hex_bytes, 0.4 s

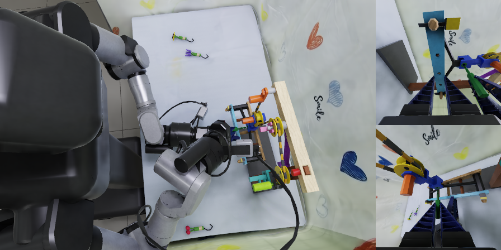R 142 729 188, 60 60 53, 14 57 -81, 12. L 164 800 180, 100 -2 -1, -2 -100 -3, 26. Camera 970, 0 96 27, 100 0 0

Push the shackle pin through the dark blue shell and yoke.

8237FD82C8157EF7EDFFF8137F87FA800800800E33
